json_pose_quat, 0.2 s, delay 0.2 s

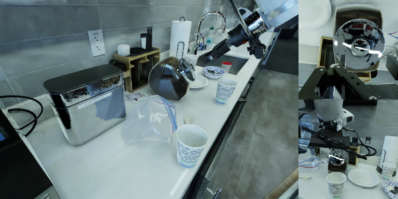R 531 50 219, 54 44 -71, -63 78 0, 70. Camera 82 568 413, 74 -39 -54, -46 -89 1
{"arm": {"position": [0.531, 0.050, 0.219], "rotation": [0.357, -0.310, 0.872, 0.126], "gripper": 0.070}}

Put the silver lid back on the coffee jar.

{"arm": {"position": [0.533, 0.051, 0.218], "rotation": [0.356, -0.310, 0.873, 0.126]}}
